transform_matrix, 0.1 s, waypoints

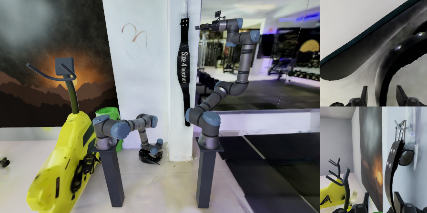R 419 -339 1479, 30 96 0, 96 -30 -1, 39. L 506 44 60, 18 13 -97, 77 59 22, 44. Camera -843 -76 1275, 93 5 -35, 4 -100 -4
right matrix: 0.008 0.955 0.295 0.419 -0.003 -0.295 0.955 -0.339 1.000 -0.009 0.000 1.479; gripper: 0.039
left matrix: -0.608 0.773 0.180 0.506 0.794 0.593 0.134 0.044 -0.003 0.224 -0.975 0.060; gripper: 0.044

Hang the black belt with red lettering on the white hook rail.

right matrix: 0.007 0.955 0.296 0.419 -0.002 -0.296 0.955 -0.339 1.000 -0.007 0.000 1.479
left matrix: -0.608 0.773 0.180 0.507 0.794 0.593 0.134 0.045 -0.003 0.224 -0.975 0.055
